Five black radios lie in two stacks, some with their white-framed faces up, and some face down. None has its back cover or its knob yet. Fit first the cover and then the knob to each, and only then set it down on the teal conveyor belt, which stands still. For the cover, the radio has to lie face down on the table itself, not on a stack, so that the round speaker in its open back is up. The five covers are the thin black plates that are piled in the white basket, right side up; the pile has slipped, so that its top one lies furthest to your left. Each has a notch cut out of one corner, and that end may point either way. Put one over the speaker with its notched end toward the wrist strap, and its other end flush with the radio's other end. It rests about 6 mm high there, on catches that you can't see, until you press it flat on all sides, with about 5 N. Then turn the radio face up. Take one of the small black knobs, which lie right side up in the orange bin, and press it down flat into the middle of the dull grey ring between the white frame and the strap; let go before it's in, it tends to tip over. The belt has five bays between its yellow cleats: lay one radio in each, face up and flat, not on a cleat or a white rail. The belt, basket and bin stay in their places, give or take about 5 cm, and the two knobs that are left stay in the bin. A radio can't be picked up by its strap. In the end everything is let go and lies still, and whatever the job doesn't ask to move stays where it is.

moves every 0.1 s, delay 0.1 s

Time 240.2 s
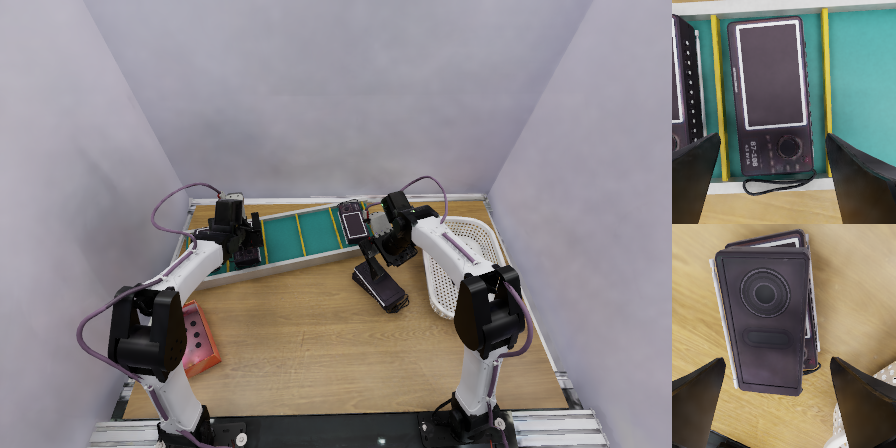C551 R530696366472593523582511556086 L428693389489572568599503514086

L522502435466545519500
L525517427462552519500
L528516425463556516500
L527513426465558512500
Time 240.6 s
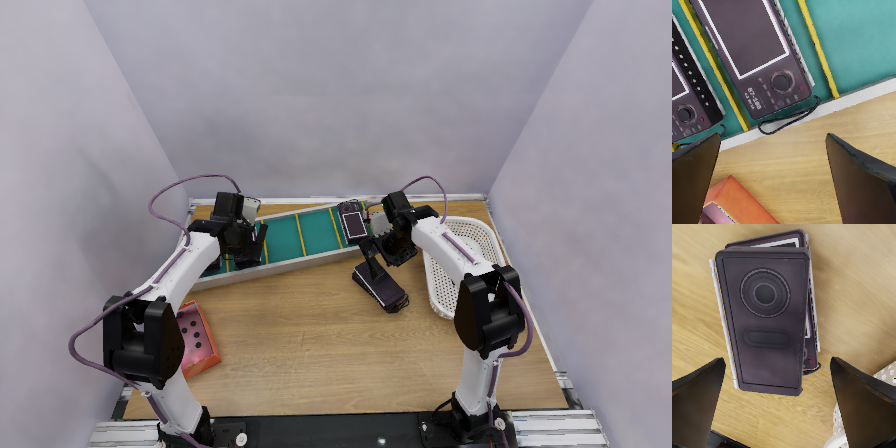C551 R530696366472593523582511556086 L431691374498588547595517473086

L525509431469556508500
L524507435472553504500
L519504447477543501500
L515502457482533500500
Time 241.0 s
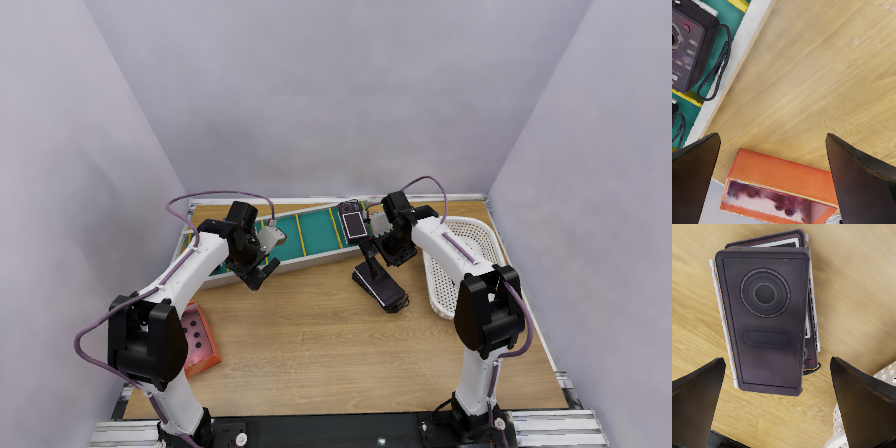C551 R530696366472593523582511556086 L437695356507598518567509427086

L510500471487521499500
L507499481491512499500
L505498486494507499500
L505498490495504499500
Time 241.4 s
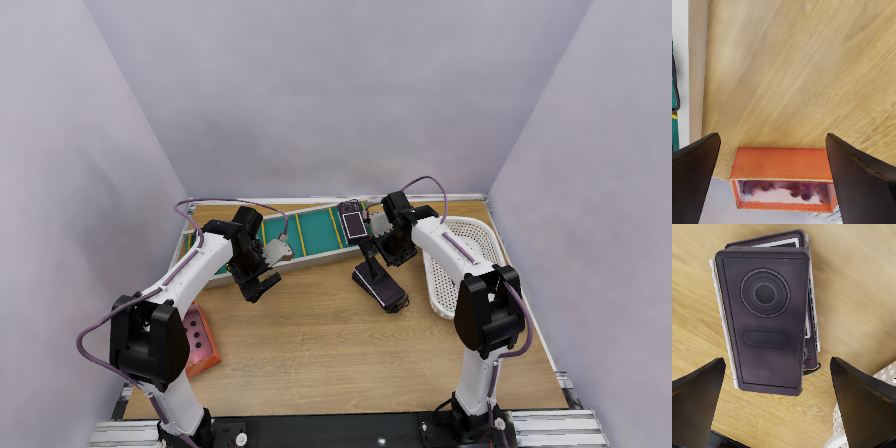C551 R530696366472593523582511556086 L439696350509599507551501414086

L505498491496503499500
L505498491496502499500
L505498493496501499500
L503497496
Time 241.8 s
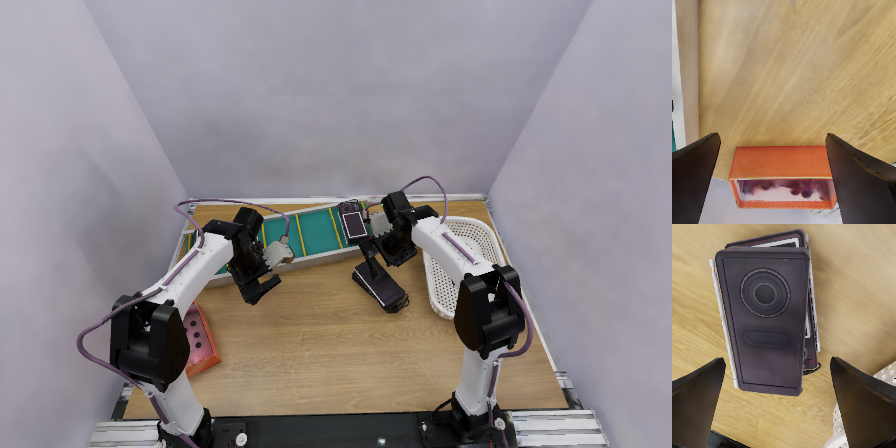C551 R530696366472593523582511556086 L440696348510599504548499413086

L502497499
hold
hold
L500502501
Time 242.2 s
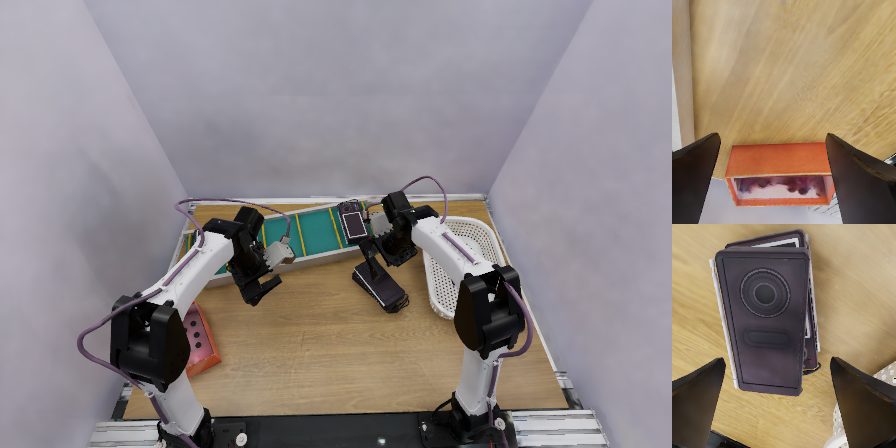C551 R530696366472593523582511556086 L440695347510599502548497412086

hold
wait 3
R497506498
R494512496
R492518494500501500500
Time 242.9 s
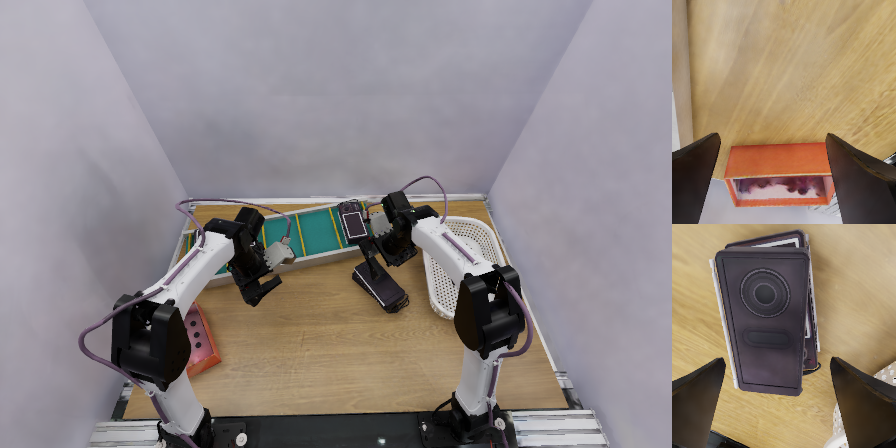C551 R530696366472593523582511556086 L440696347510599502548496412086

R490524491
R489523491
R489520494
R493516498
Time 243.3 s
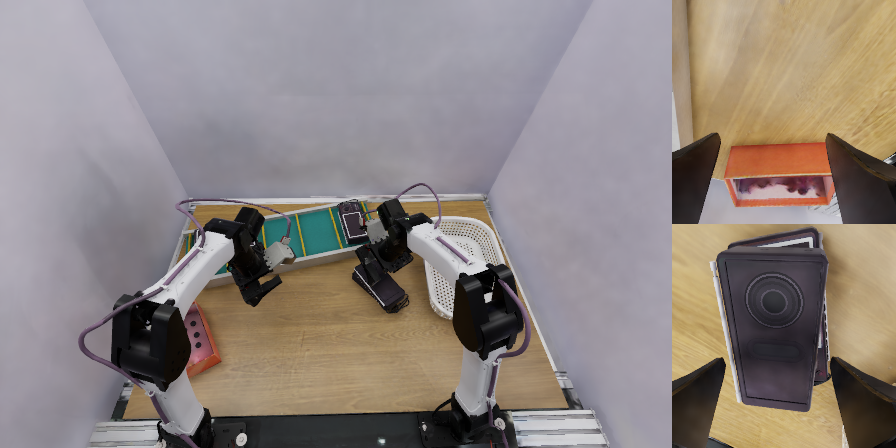C551 R527702364472593521582512557086 L440696347510599502548496412086

R496515499
R499514499503502496500
R500515498505502491500
R500514497506502489500
